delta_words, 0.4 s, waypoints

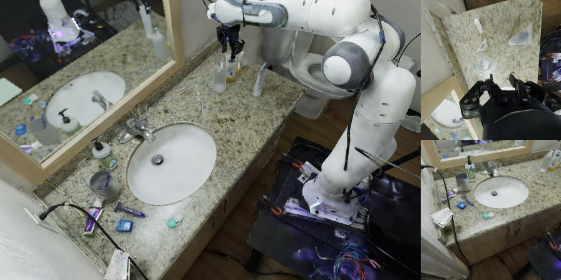R 81 718 886, 1 100 1, 64 0 -77, 52. Camera 974, 0 85 53, 100 0 0

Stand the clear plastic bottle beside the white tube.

R right 11 up 3 near 16 tipnear 1 open 1
